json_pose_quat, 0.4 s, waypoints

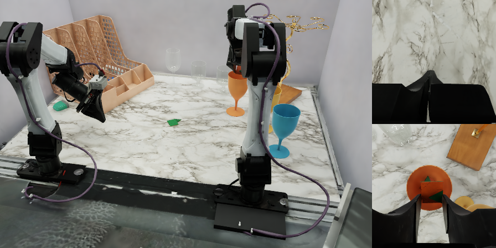R 464 -236 200, 71 -12 -69, -14 -99 3, 32. L 222 222 80, 1 -79 -61, -100 -1 -1, 0. Camera -641 -243 687, 81 16 -56, 19 -98 0
{"right": {"position": [0.464, -0.236, 0.200], "rotation": [0.041, 0.918, -0.057, 0.391], "gripper": 0.032}, "left": {"position": [0.222, 0.222, 0.080], "rotation": [0.309, 0.636, -0.634, 0.315], "gripper": 0.000}}

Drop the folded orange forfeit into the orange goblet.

{"right": {"position": [0.473, -0.231, 0.218], "rotation": [0.025, 0.906, -0.048, 0.419], "gripper": 0.028}, "left": {"position": [0.222, 0.221, 0.081], "rotation": [0.309, 0.636, -0.633, 0.317]}}
